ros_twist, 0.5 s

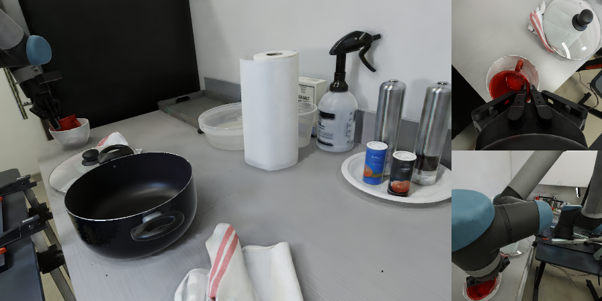R 331 439 94, 15 -24 -96, -66 -75 8, 4. Camera 256 -678 387, 51 74 -43, 79 -60 -10

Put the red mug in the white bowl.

twist: {linear: {x: 0.000, y: -0.001, z: -0.002}, angular: {x: 0.00, y: 0.00, z: 0.00}}
gripper: {position: 0.019}
